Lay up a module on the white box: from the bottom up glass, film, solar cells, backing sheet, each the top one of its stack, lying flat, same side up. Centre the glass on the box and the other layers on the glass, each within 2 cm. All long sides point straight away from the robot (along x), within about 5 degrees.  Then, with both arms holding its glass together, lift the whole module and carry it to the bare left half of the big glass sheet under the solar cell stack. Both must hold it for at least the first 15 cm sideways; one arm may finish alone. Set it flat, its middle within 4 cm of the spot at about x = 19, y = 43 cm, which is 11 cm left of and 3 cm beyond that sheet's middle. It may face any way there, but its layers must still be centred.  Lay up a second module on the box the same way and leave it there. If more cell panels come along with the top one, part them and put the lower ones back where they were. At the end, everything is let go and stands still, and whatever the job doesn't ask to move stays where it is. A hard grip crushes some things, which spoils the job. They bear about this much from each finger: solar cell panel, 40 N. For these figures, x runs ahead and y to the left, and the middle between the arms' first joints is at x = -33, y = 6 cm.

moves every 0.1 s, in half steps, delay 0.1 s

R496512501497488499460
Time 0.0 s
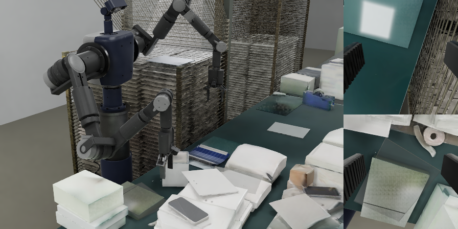C521 R495696587500600503465503406074e433663583 L565681779500600497406501535075e512537766

R494522500495476498460 L495500498
R491526499494478500460 L495500498
R490526497494478500460
R491526499494474500473
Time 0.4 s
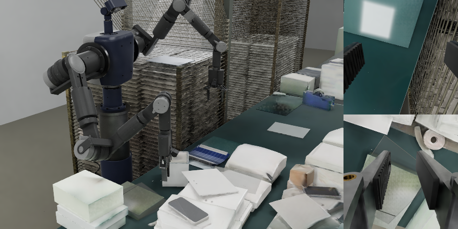C521 R494699588500600501479501402019e430664581 L565681779500600497407501535075e512537766

R491524499494478500489e472496476
R494524500496478500500e471494474
R490526495493474498500
R490526497493478498500
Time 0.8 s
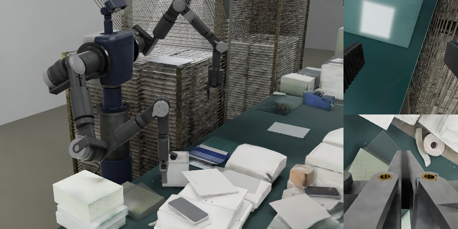C521 R492704588501600498497498400000e425664578 L565681779500600497406501535075e512537766

R490526497494478500500
R491526499494474500500
R491524499496478500500e475492477
R491526499496478500500e473488474
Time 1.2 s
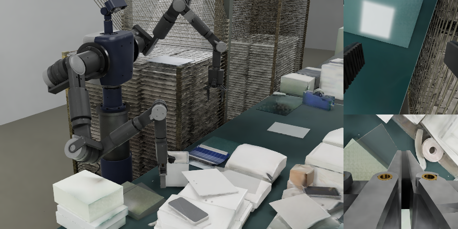C521 R491709588502600494513494401000e421665576 L565681779500600497406501535075e512537766

R490526495493474498500
R490524497493476498500
R491526499494478500500
R492528501494474500500
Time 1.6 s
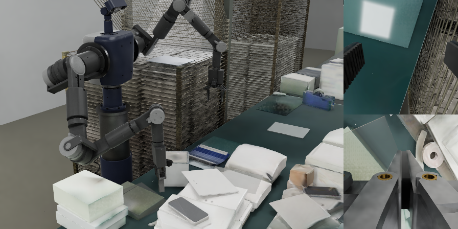C521 R489715589505600491531490406000e415663571 L565681779500600497406501535075e512537766

R491524499496476500500e478484476
R491522499496478500500e477480472
R490522495493478498500
R491522499493480498500
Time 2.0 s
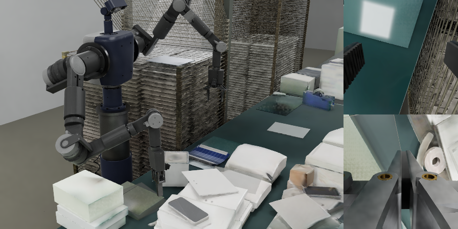C521 R487720589507599489547487413000e410661568 L565681779500600497406501535075e512537766

R492516496496486500500
R496512495496488501500e492496495
R499514496496488500500e492498496
R498516501497490499500
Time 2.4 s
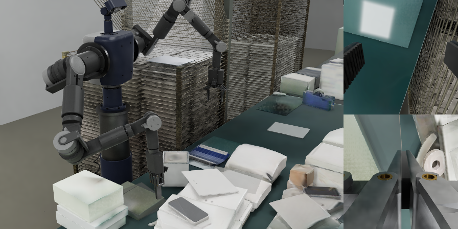C521 R486723589508599487556485418000e408659565 L565681779500600497406501535075e512537766

R495514498498490501500
R497512499497492499500
R499510498497494499500
R497510499
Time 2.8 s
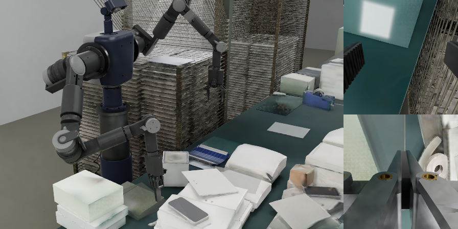C521 R485726589510599487561484423000e406658563 L565681779500600497406501535075e512537766

R502508499
R502510499e502486489
R502508499e503482486
R502504493
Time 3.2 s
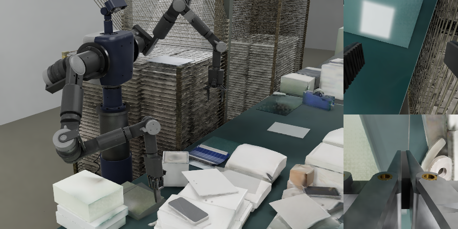C521 R485728590510599487562484423000e406657562 L565681779500600497406501535075e512537766

R501506497
R502506499
R502506499e503486490
R502506499e504482488
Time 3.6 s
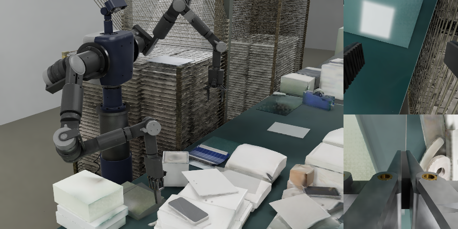C521 R485729590510599487562483423000e406655561 L565681779500600497406501535075e512537766

R502502495
R501504497
R501504497
R502504499
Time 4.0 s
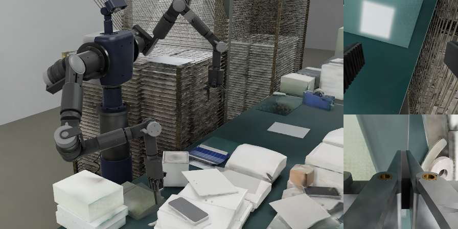C521 R485730589510599487562483424000e406653560 L565681779500600497406501535075e512537766

R502506499e505482490
R502506499e506478487
R502502493
R501502497
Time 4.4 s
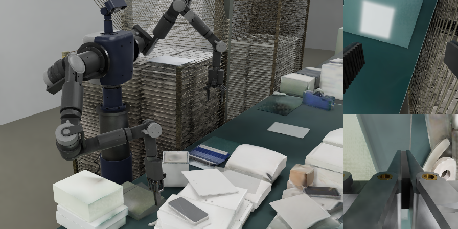C521 R485732590510599487562483424000e407651559 L565681779500600497406501535075e512537766

hold
hold
Re504490494
Re504490494
R503500497
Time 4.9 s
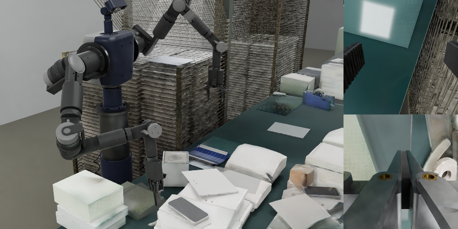C521 R485732590510599487562483424000e407651558 L565681779500600497406501535075e512537766

hold
hold
hold
hold
R500504500
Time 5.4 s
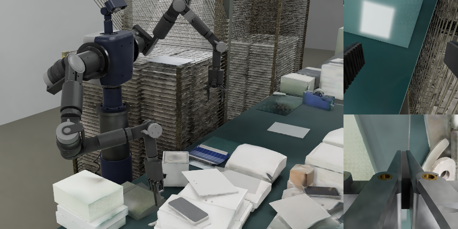C521 R485732589510599486562483424000e407650558 L565681779500600497406501535075e512537766

R500504500
R500504500
R500504500e505484490
R500506500e507480489
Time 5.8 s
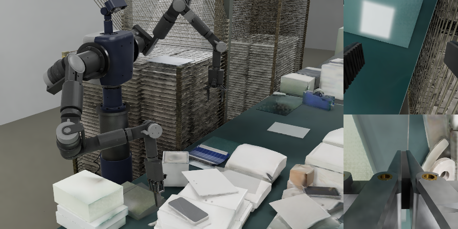C521 R486732589511598486562483424000e407650558 L565681779500600497406501535075e512537766

R500502496
R499504498
R500504500
R500504500
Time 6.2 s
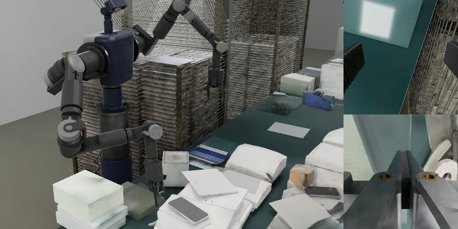C521 R486733589511599486562483424000e408648557 L565681779500600497406501535075e512537766

R500504500e505486492
R500506500e507482491
R501504497
hold
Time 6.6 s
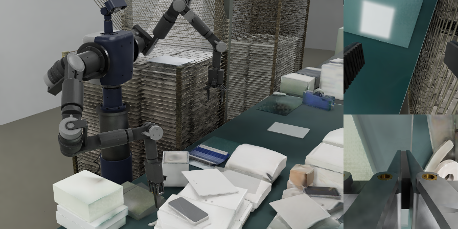C521 R485735589510599486562483424000e408646556 L565681779500600497406501535075e512537766

R500504500
R500504500
R500506500e506486493
R498506501e507484491
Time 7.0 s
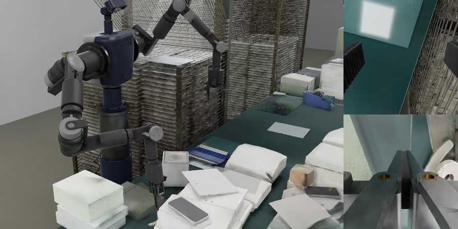C521 R486735589511598486562483424000e409646556 L565681779500600497406501535075e512537766

R500500500
R500500500
R498500501
R497498499
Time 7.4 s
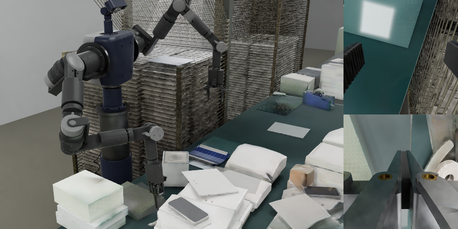C521 R486735589511598486562483424000e409644555 L565681779500600497406501535075e512537766

R498496501
R498496501
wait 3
R504494499
R508490497
R511492496
R511498496
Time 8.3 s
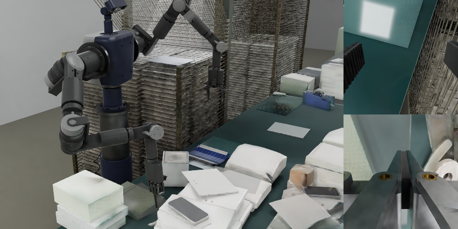C521 R486734589510599486562483424000e410643554 L565681779500600497406501535075e512537766

R511500494e511486496
R511500494e512484493
R511498494
R509498497
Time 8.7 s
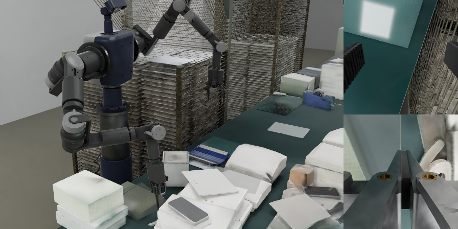C521 R487734587510598486562483423000e411641554 L565681779500600497406501535075e512537766

R508500497
R508500497
R506500498
R506500498500502500500e509486495
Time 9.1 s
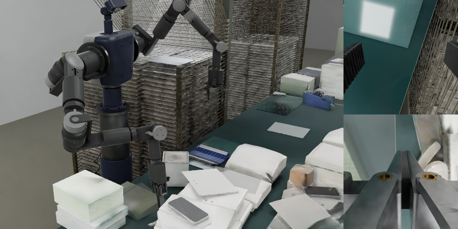C521 R489734587510598486562483423000e412641554 L565681779500600497406501535075e512537766

R504502499e509484495
R505500496
R504502499
R504504499
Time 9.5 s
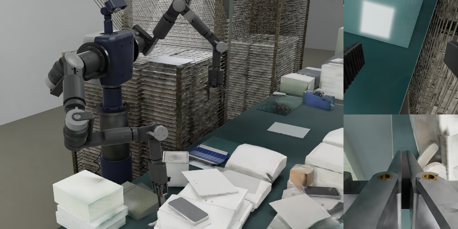C521 R490734586510598486561483423000e414639553 L565681779500600497406501535075e512537766

R504504499
hold
R500502500
R500504500e504486494
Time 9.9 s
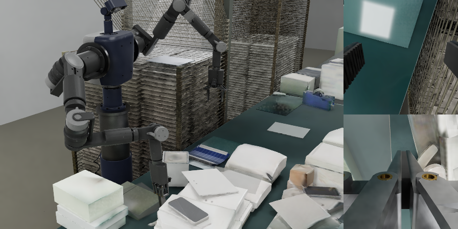C521 R490734586510598486561483423000e414639554 L565681779500600497406501535075e512537766

R500506500e504486494
R503502497
R500504500
hold
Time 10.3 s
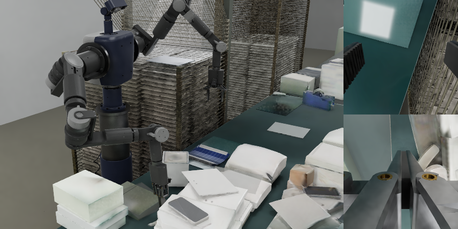C521 R490735586510598486561483423000e415638553 L565681779500600497406501535075e512537766

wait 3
R494500507
R485500512
R480500516
R479500518
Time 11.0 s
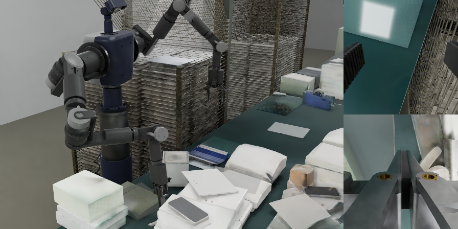C521 R490735587511598486561482423000e414638553 L565681779500600497406501535075e512537766

R477500519
R477502519
R485502512e502486493
R483502513e504482492
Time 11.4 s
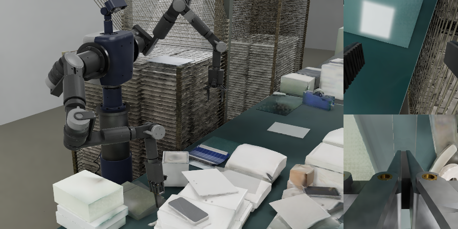C521 R486735591511598486561482423000e413638553 L565681779500600497406501535075e512537766

R480498514
R477500517
R478500517
R485500512
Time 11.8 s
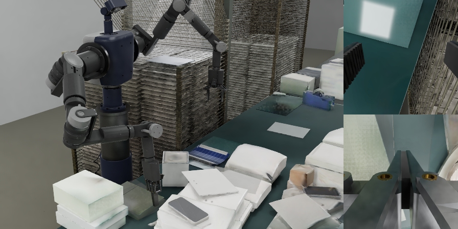C521 R482735595511598486561482423000e414636552 L565681779500600497406501535075e512537766

R485502512
R483502513e506484493
R485502512e508480493
R489494506
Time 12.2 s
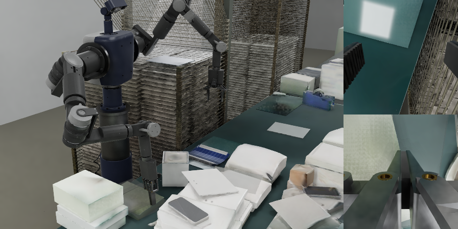C521 R479736597511598486561482423000e413635551 L565681779500600497406501535075e512537766

R489490504
R493462505
R496436506
R503456501e517452487
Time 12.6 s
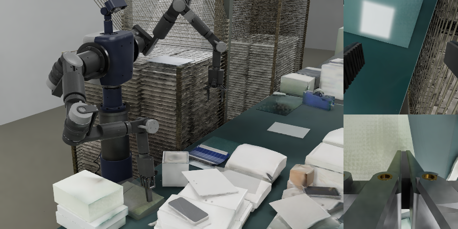C521 R475731599509599486561484423000e414632550 L565681779500600497406501535075e512537766

R509484495
hold
hold
hold
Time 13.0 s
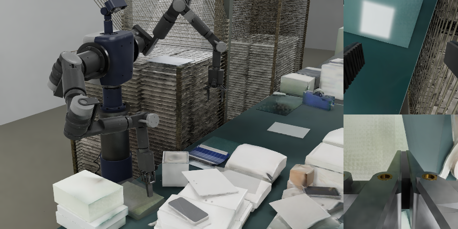C521 R476727599510599486562483423000e417627549 L565681779500600497406501535075e512537766

R508500505492500496500
R519502512483500495500
R527502520482496496500
R526502524483496495500
R522502524483496494514
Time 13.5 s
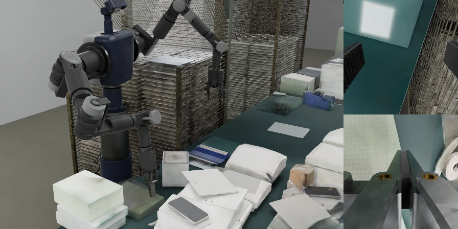C521 R480727600513596475560472425000e426629554 L565681779500600497406501535075e512537766

R522502526483496494512e565510542
R520504527481496494512e569506547
R522500520483496495500
R518502525485494495512
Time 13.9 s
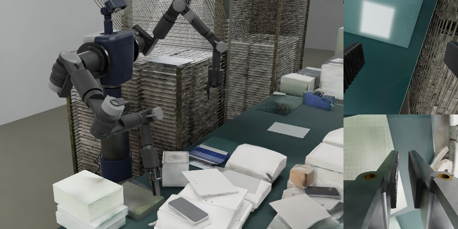C521 R484728603517591462560460431011e438632562 L565681779500600497406501535075e512537766

R518502525482494492511
R514504533479492491508
R509504524487494494500e544504543
R502504529489492493500e541500540
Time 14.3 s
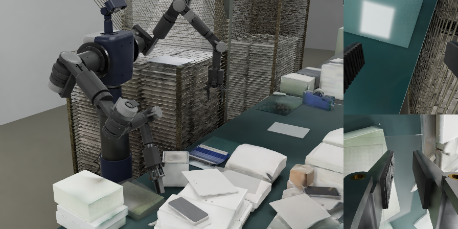C521 R487728606524584451559448438020e446637571 L565681779500600497406501535075e512537766

R508496527482490487500
R502500535483488489500
R500504528492492495500
R495504525493494494500
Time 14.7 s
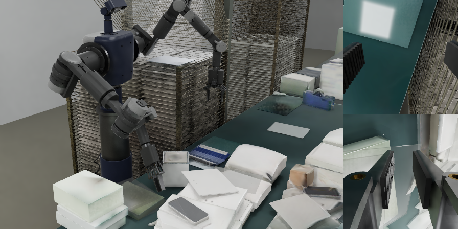C521 R488728612533576444558437449020e453640582 L565681779500600497406501535075e512537766

R492500524490492489500e524510542
R486502531490488489500e525512550
R490500529490488489500
R485500529492490490500
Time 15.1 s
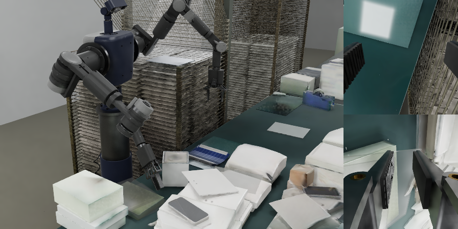C521 R486728616542569441555429457020e457643589 L565681779500600497406501535075e512537766

R481502528494490489500
R481502528494490489500
R478502527495490491500e512516543
R480500527495490491500e512512543
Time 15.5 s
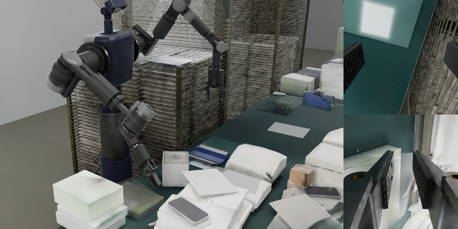C521 R483728621551562440552422464020e458648597 L565681779500600497406501535075e512537766

R490498519496492495500
R486502520498494494500
R484500521497494492500
R477502524497492492500
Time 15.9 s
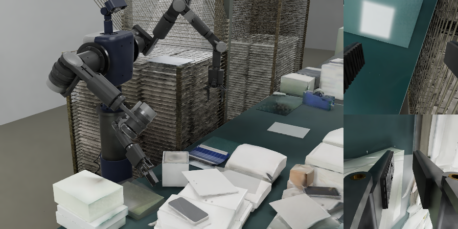C521 R481727624557558441549419468020e459650602 L565681779500600497406501535075e512537766

R479500523497492491500
R477500524497492492500
R477500525497494492500
R484502519498496494500
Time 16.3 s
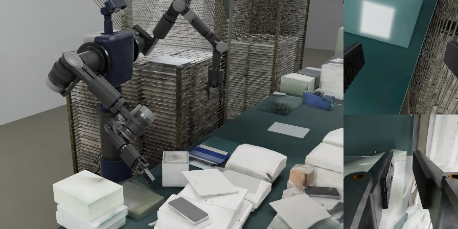C521 R476727629564551443545415473020e457656609 L565681779500600497406501535075e512537766

R484502519500494494500
R480500520499494492500
R486502514e485520510 Le500500500
R486502514499496498500
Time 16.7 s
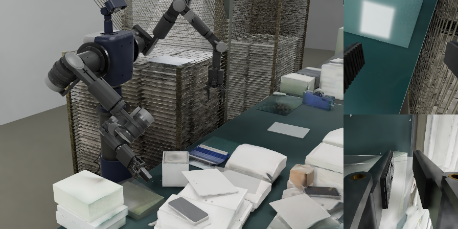C521 R473727632569547445541412476020e455660614 L565681779500600497406501535075e512537766

R488500509e483518500 Le500500500
R493502505e480518492 Le500500500
R496502500e480514486 Le500500500
R489502506499500496500
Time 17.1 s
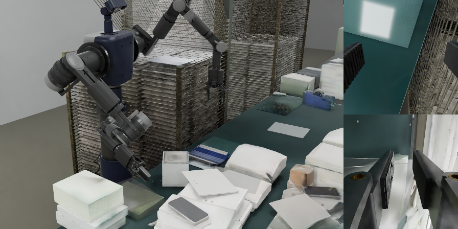C521 R472727634570546446540412477020e451663614 L565681779500600497406501535075e512537766

R489502506e482518502 Le500500500
R483502513499496496500
R488502509e482516502 Le500500500
R486502514499496496500
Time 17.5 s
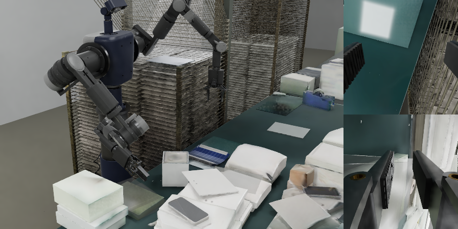C521 R470726635572544446538410478020e448666614 L565681779500600497406501535075e512537766

R489500506e481516501 Le500500500
R485502512499496496500
R488502507e482514502 Le500500500
R488502509
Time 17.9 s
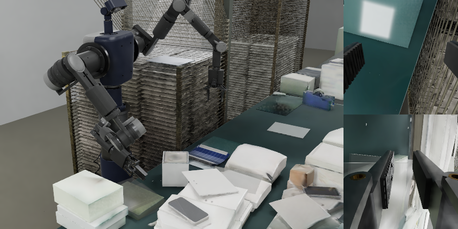C521 R468726637574541447536409479020e444669615 L565681779500600497406501535075e512537766

R493500505e484512497 Le500500500
R487500511499498496500
R478502515500498494500
R475504520500496494500
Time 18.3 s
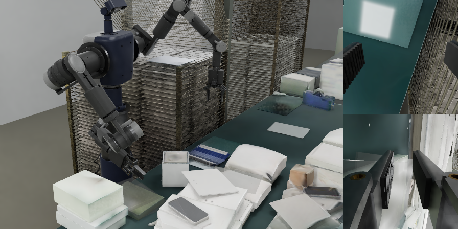C521 R466726639576539448534408481020e441672616 L565681779500600497406501535075e512537766

R476502522498496494500
R476500522498496494500
R476500522500496494500
R476502522498496494500e464522511
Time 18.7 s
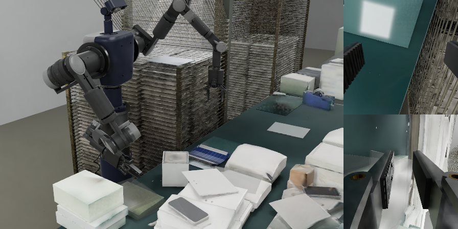C521 R461726643579535449530406482020e437676621 L565681779500600497406501535075e512537766

R478502521498496494500e460524508
R473506514498498494500
R473504514
R472504517499498496500
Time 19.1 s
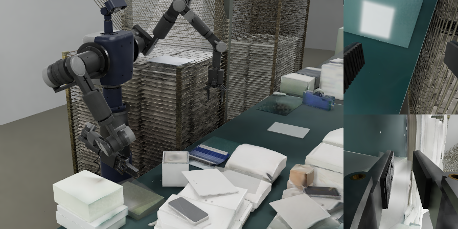C521 R458727646582530451526405484020e431679623 L565681779500600497406501535075e512537766

R475504518498498494500e459520509
R475504518498498494500e451522505
R469506514498498494500
R471504515496498495500
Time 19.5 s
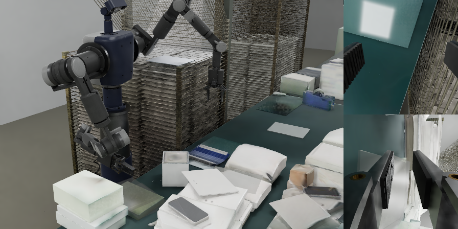C521 R452727651584526452521403486020e423683627 L565681779500600497406501535075e512537766

R474504516497498497500
R474506512499500496500e451516501
R472506504498500494500e442518494
R464512496496502495500
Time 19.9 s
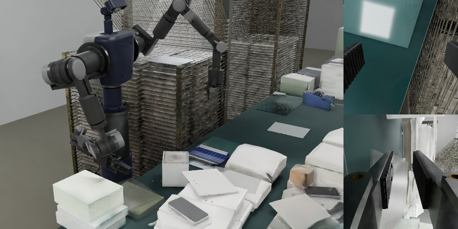C521 R448727653585521452517402488020e416686629 L565681779500600497406501535075e512537766

R468510499494500496500
R468508501497500497500
R471508502496500495500e449510500
R471510502496500495500e444510497
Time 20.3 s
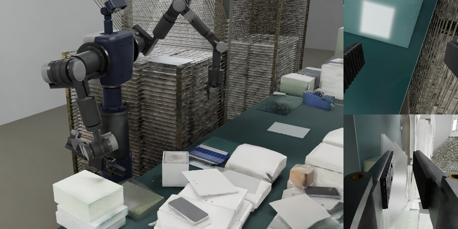C521 R442729653586516452513401491020e408688630 L565681779500600497406501535075e512537766

R471510496497502497500
R476508492497502497500
R476508487
R475510484497500497500e462504489
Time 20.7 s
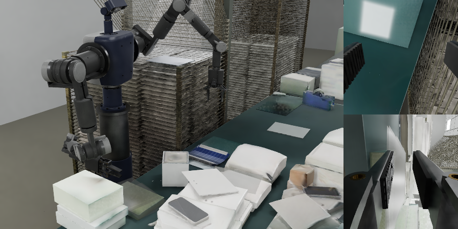C521 R437730653586513451511401493020e401689630 L565681779500600497406501535075e512537766

R477510483496502495500e457504488
R472512481495502498500
R474510482495502498500
R477510483
